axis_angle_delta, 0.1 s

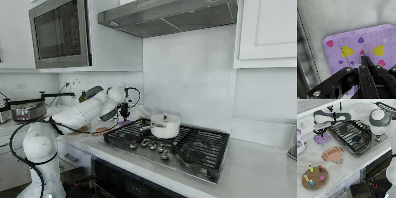R 442 -614 40, 1 -3 -100, 97 24 0, 1. Camera -811 -56 465, 82 -54 -17, -55 -84 -1

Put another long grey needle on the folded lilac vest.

position: -0.1 0.2 -0.8; rotation: 0.96 0.13 0.23 1.9; gripper: 0.0
